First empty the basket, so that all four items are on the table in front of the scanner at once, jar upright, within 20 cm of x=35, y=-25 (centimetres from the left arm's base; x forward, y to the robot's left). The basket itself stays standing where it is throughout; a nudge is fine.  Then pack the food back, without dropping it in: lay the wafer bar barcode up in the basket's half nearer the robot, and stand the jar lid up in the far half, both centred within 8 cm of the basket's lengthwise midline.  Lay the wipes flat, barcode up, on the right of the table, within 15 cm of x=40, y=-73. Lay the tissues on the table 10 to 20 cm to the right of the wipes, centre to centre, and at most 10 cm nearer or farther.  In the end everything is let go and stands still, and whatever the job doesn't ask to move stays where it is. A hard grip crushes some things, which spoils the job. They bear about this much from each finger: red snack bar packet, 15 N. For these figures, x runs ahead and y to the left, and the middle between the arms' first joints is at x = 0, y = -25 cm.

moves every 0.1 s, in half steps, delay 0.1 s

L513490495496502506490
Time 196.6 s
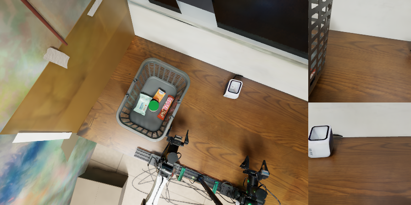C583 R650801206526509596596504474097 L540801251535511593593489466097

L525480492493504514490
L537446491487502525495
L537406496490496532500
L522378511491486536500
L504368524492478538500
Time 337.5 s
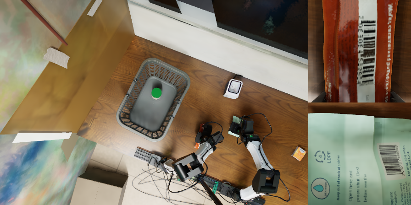C583 R642846253511594531595500467071 L582846237505598520595501470040

R500500500500500500495
R500500500500500500495
R500500500500500500495
R500500500500500500495
R500500500500500500495
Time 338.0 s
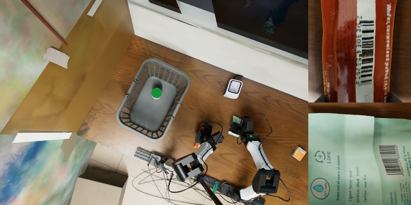C583 R642846253511594531595500467065 L582846237505598520595501470039

R500500500500500500495
R500500500500500500495
R500500500500500500508
hold
hold
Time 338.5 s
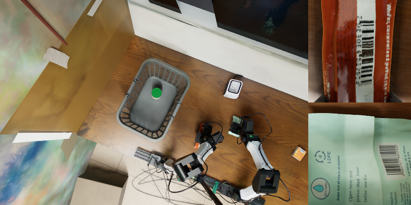C583 R642846253511594531595500467065 L582846237505598520595501470039

hold
R500488500500500500490 L503480501
R500474500 L503460501
R501450502 L503424507
R502426504 L511392515505500491500
R509410511506500500490 L511382526510498487500
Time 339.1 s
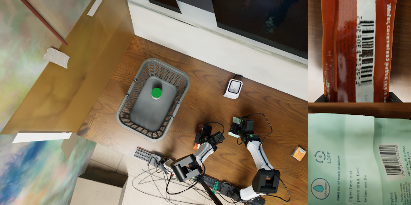C583 R642845249511596524595498467064 L579839235500598518595505470039

R518396523514500498490 L505390528510498487500
R516404534519500499490 L499430524507498491500
R509422533519500499490 L503460523506500493500
R503440529517500499490 L504480516504500494500
R501448523515500500490 L503484514504500494500
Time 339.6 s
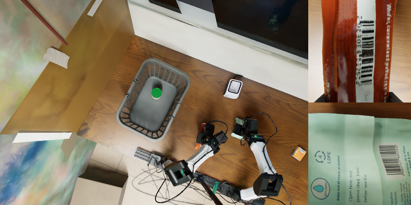C583 R644839249511597524594497467064 L579827237504598520595503470039

R501448523515500500490 L503486514504500494500
R501448523515500500490 L503486512
R501454523513500499490 L502486510
R501468517508500499490 L503490507
R500488506 L504492505
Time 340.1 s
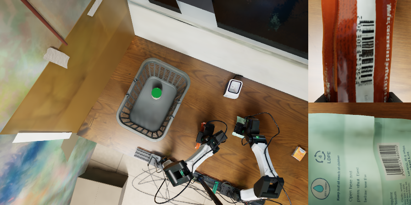C583 R644832253511595530594500467064 L579826238505598521595502470039

L503496503
hold
hold
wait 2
R506502498 L488480507501498502500
R511500495 L476460516503498501500
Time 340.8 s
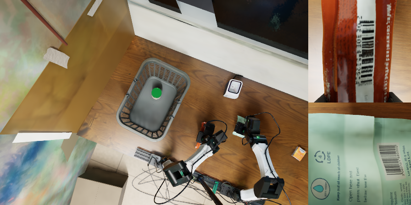C583 R644832252511595530594500467064 L579825239505597522596501470039

R517500493 L467440524506498500500
R520500490 L462432529509498501500
R521500487498502501490 L458430528510500503500
R513500488 L473456520507500501500
R514502486 L472456520507502501500
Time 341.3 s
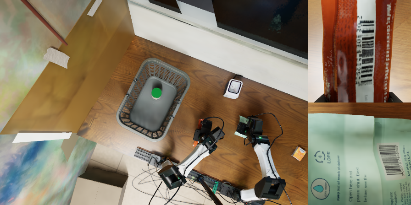C583 R648832252512595529594499465064 L571811244505596526596502474039

R515502485 L463452522506500504500
R520502481 L455438527506500504500
R516504481 L472452520507500501500
R515510479 L472454520508502503500
R515514474494500502490 L463452520506500504500
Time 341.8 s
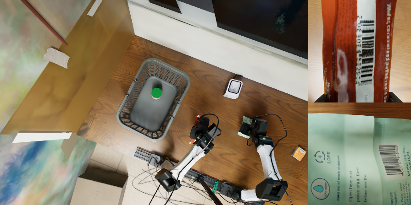C583 R652829251513594531594499465064 L564801248504596529597504475039

R519516473493500503490 L454438525508498503500
R513516475494500502490 L469452519509500501500
R513514475494500502490 L469454519510502503500
R513514473495500504490 L461454520506500504500
R518512471495500504490 L452442526509498505500
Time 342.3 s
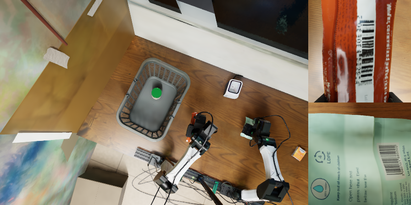C583 R657829249513595530593499463064 L556789252503594534597505478039

R511514474494500502490 L467456520508500503500
R511514474494498502490 L467458520508502503500
R512516471493498503490 L459456521506500504500
R518516469493500503490 L451446527508498503500
R511516474494500502490 L466464518505500502500
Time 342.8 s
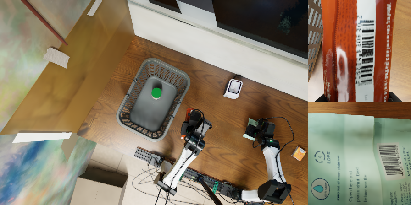C583 R662829247513595529593499462064 L547777258501591541598507483039

R511514474 L466470518505502502500
R516514472495500504490 L459468521504500505500
R518514471495500504490 L459464521505500502500
R522516469495500504490 L458466524503500503500
R523516467495500504490 L452474526501500502500
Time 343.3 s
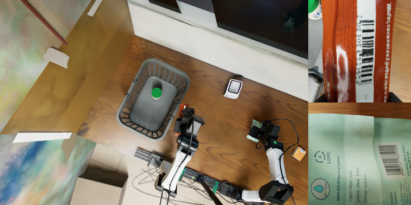C583 R667828245513595529592499461064 L537767262498588547599509487039

R527514465493500505490 L450478531501500502500
R529514464494500502490 L451486533498500501500
R529512466 L449496534494502500500
R528512467497498503490 L448502537493500499500
R529512466495500504490 L448512537490500497500
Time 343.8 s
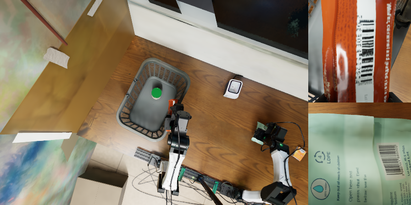C583 R675828241514595528591499459064 L521760268492586551599512496039

R528514467495500504490 L448520537490498497500
R526514468 L449532534489498494500
R527514471 L449540534486496493500
R527514471497500503490 L454550534485494491500
R529514471 L459560536487492490500
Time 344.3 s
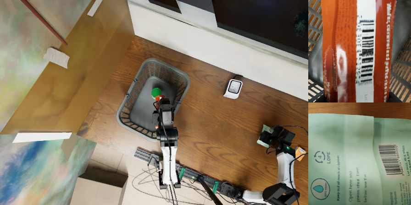C583 R683828236514595527590499457064 L507764273488588545599512504039

R529514471 L465570532487488488500
R530514473498500505490 L469586524481486486500
R528516473 L473600520477484486500
R527516476500500504490 L477606518479482485500
R528516480 L484608513481480484500
